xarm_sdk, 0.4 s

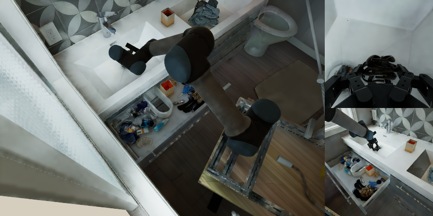R 734 142 -70, 13 -51 -85, -97 -26 0, 71. Camera 4 596 983, 33 -31 -89, -65 -76 2
arm.set_servo_cartesian([733.7, 141.7, -69.6, -180.0, -31.7, -75.2])
arm.set_gripper_position(709)

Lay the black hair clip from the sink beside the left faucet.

arm.set_servo_cartesian([752.0, 95.6, 29.9, -180.1, -31.6, -75.2])
arm.set_gripper_position(308)
